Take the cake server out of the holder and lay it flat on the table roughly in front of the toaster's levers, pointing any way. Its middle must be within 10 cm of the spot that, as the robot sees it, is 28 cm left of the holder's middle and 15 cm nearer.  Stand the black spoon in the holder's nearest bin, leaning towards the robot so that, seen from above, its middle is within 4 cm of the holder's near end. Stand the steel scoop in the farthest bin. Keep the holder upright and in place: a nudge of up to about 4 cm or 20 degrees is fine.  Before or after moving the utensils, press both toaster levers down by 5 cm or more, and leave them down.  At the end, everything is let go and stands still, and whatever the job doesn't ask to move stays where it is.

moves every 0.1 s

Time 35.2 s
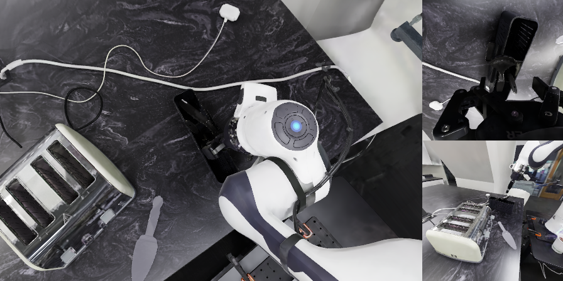C577 R506711306476595519423493437081e579604201

hold
R500499502
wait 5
R500514501500499502500
R499526502501499503500
R498529502501499503500
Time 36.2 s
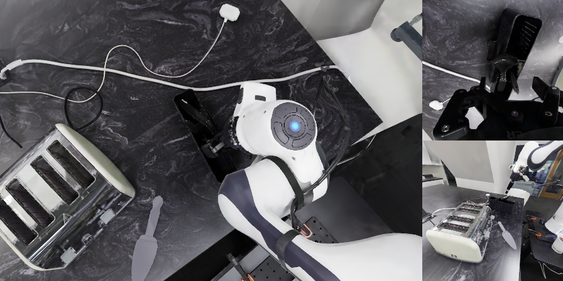C577 R506714308476595520423494437081e578604203

R498532500501499504500
R497528500500498504500
R498524499500498505500
R499520499500499504500
R499516499501499504500
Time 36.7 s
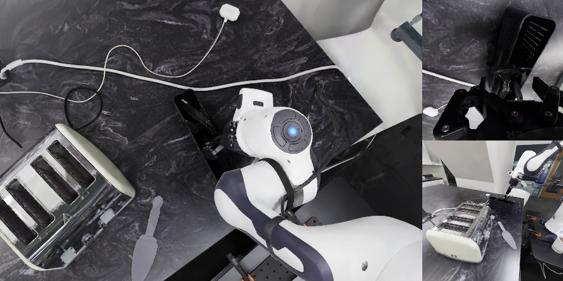C577 R505723309473594521423492436081e574603210

R500513498501499503500
R500512498501499503500
R500512498
R500512498
R501511498
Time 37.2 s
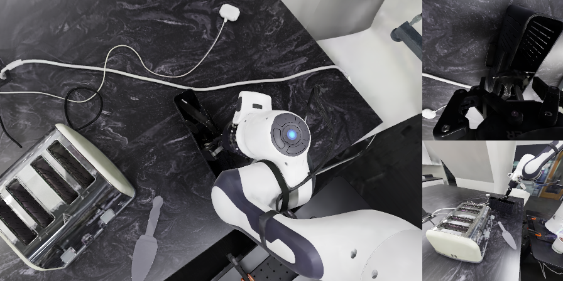C577 R505727309472594521424491436081e572603213

R501508498
R502505497
R502503497
R502501497
R502501497
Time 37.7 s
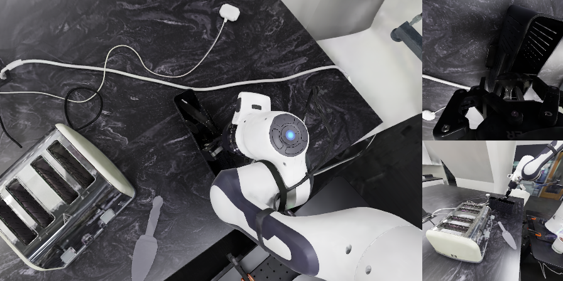C577 R505728309472594521424492436081e571604214

R502501497
R502501497
R501500497
R500499498
R500498498
